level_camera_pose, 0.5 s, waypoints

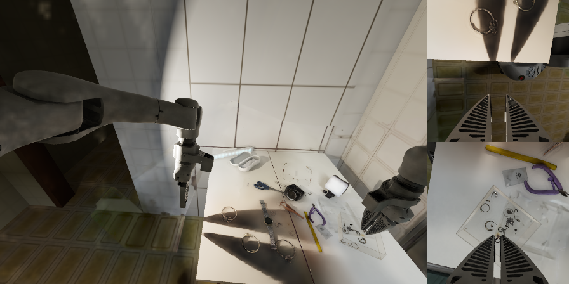R 571 610 359, 0 100 0, -17 0 99, 10. L -109 550 434, -10 97 -22, -2 -23 -97, 29. Base. Camera 648, 0 54 84, 100 -1 0
R643652340500600500483500599010 L473637358490597478498477403029 B500500500

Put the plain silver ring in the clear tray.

R643654339500600500483500599020 L473637358490597477498477403029
